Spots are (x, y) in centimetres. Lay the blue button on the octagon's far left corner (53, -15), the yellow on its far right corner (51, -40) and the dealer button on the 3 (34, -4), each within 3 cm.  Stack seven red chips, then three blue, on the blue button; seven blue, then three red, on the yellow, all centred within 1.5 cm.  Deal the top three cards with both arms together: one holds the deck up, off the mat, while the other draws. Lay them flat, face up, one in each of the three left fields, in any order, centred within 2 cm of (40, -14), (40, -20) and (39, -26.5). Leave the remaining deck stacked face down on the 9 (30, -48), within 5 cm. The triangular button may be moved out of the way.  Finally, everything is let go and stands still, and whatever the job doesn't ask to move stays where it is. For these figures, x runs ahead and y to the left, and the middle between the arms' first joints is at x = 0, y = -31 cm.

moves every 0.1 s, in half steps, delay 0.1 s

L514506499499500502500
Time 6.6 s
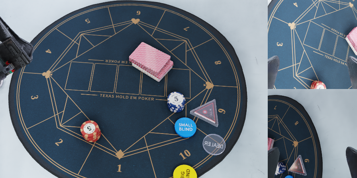C556 R589628347513544589585542467086 L445630352505545589587454518086

L528510498495502503500
L555520494491504508500
L567528492489502509500
L567526492488498511500
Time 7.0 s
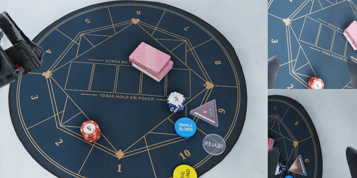C556 R589628347513544589585542467086 L450631351508546588588455516086

L565522495491494511495
L561516500491490511495
L565508501494492510500
L543498502498490506500
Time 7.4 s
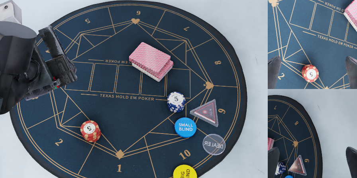C556 R589628347513544589585542467086 L466640349510557582592464514081

L544502501496490507500
L548504499496490507500
L571510497494496510500
L551508499495494509500
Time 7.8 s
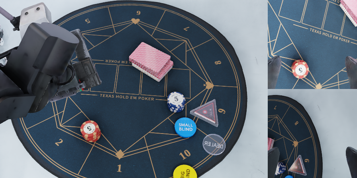C556 R589628347513544589585542467086 L476643348508561579594469514081

L547510498495494509500
L551508499495494509500
L569512496494496510500
L552510497495496509500
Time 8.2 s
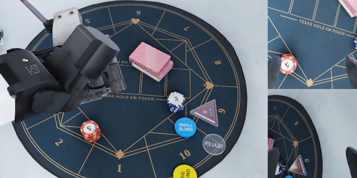C556 R589628347513544589585542467086 L486646348507565575595474514081

L549514495494496510494
L551510496494496510494
L571514495492498512495
L553512493495498512500
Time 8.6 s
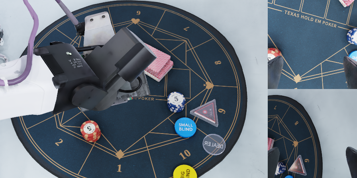C556 R589628347513544589585542467086 L495650347505569572596478514076

L548516491494498513500
L549514492494498513500
L568516495493500515500
L551516493494500513500
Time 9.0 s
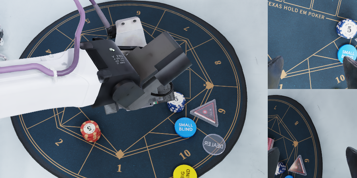C556 R589628347513544589585542467086 L508654346504573568598483513075

L546520489493500515500
L547518488490500515500
L569520488490502515500
L551520483491502513500
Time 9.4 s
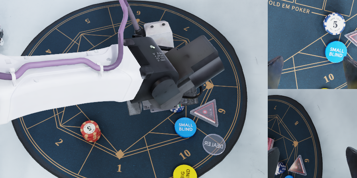C556 R589628347513544589585542467086 L516657346501576565598488512075

L542530478487504515494
L534528479487502515494
L543524484488502514500
L540526481490504512500
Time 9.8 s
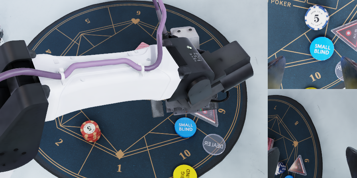C556 R589628347513544589585542467086 L528661345499579561599493511070

L518530479492502512500
L503528481494502510500
L493524486496500507500
L495522490498500506500
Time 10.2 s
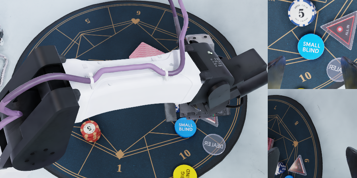C556 R589628347513544589585542467086 L533666344498581559599496509070

L494526489498500506500
L494530489496500507500
L494528489496500507500
L494528489498500506500
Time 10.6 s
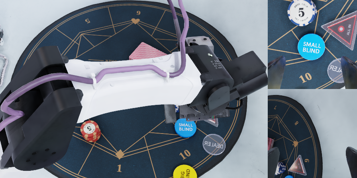C556 R589628347513544589585542467086 L533668344498581559600496509070

L492526491
L492522491
L492516491
L495510490
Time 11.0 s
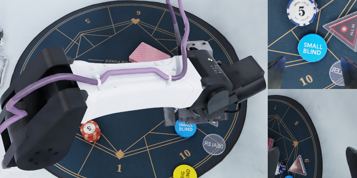C556 R589628347512544589585542467086 L533670344497581558600497509070

L492510491
L492510491
L492510491498500506500
L492508491
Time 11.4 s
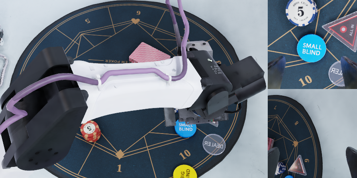C556 R589628347512544589585542467086 L533670344498581558600496509070

L494506492
L494506495
L494504498
L496502499
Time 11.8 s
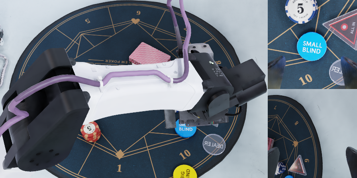C556 R589628347512544589585542467086 L533671343497581558600497509070

hold
hold
hold
hold
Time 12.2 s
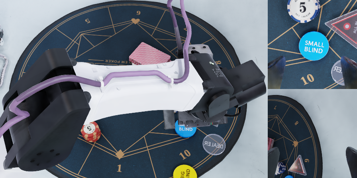C556 R589628347512544589585542467086 L532672343496582558600498509070

hold
L500502506
L501506508
L502522510
L501536511502500501500
L499534510
L499536510
L502530510
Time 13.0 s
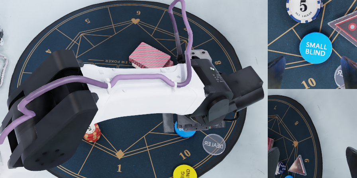C556 R589628347512544589585542467086 L532676342494582557600501509070

L504528511
L504524511
L504522511
L504520511
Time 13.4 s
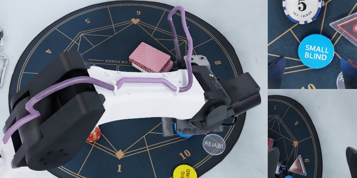C556 R589628347512544589585542467086 L532680342494582557600501509070

L502516510
L502516510
L499514510
L501512511
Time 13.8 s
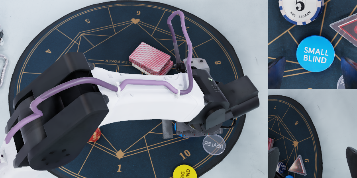C556 R589628347512544589585542467086 L532682342495582557600500509070

L501512508
L499510510
L499508510
L499506510
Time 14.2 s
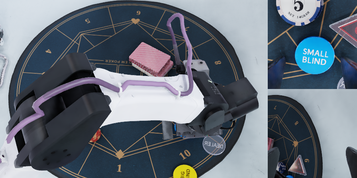C556 R589628347512544589585542467086 L532684343495582557600500509070

L498506509
L498504509
L498506509
L496504507
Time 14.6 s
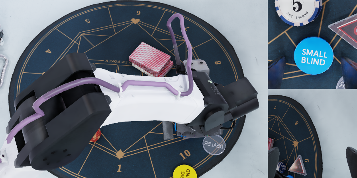C556 R589628347512544589585542467086 L533684343495582557600499509070

L498504506
L497504503
L497504503
L496504502
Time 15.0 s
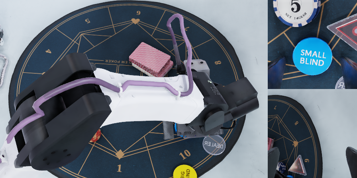C556 R589628347512544589585542467086 L533684343496582558600499509070

L496504502
L496504502
L496504502
L494504500
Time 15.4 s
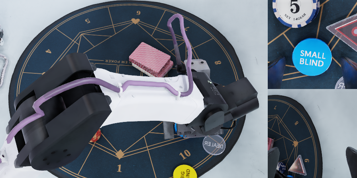C556 R589628347512544589585542467086 L533684343496581558600499508070

L496504499
L496504499
L496504502
L495502503
L495502506
L495500509
L493500508
L495500506
L495500506
L495500506
L495502506
L495502506
L495500506
L495500506
L495500506
L495502503
hold
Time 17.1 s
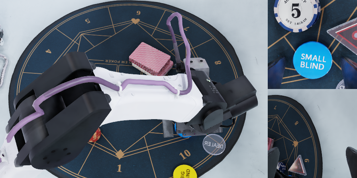C556 R589628347512544589585542467086 L533684345496581558600499509070

L501500496
L502500494
L504500495
L504500495
L504500495
L503500497
L503500497
L503500497
L503500497497500500460
L503500497498500499460
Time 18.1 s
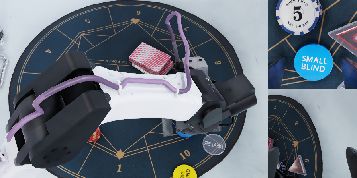C556 R589628347512544589585542467086 L532684345496581558600499509064

L503500497497502500460
L501500496498502499460
L501500496498502499460
L501500496500502500460
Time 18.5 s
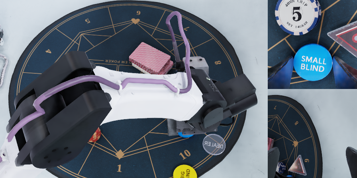C556 R589628347512544589585542467086 L533684345496581558600499509049

R494504500500494497500 L503494497
R490510502498490496500 L504486498500500497490
R475522505498476490500 L507460501502500491490
R464534508496464486500 L512434505505500485490
R454538511497456482500 L513404506507502480490
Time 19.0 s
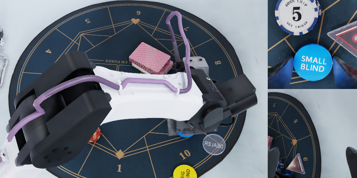C556 R588630347510545589587540470086 L533684345496581558600499509049

R450534515499450480500 L515376510511502475490
R454520516502456483500 L515370516512500474490
R456514515505458485500 L492388540514502478490
R457514513505460485500 L468420559510506485490
